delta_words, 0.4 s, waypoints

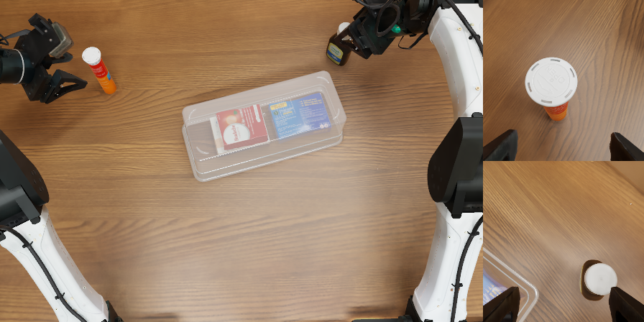R 197 763 521, -52 78 35, 62 6 79, 63. L -320 790 453, 60 72 35, 52 -2 -85, 63. Camera 923, 0 94 33, 100 0 0

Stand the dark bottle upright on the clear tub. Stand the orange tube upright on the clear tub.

R right 31 down 17 away 13 tipnear 1 cw 5 tipright 5 open 1 L left 2 down 1 near 1 tipaway 0 open 1
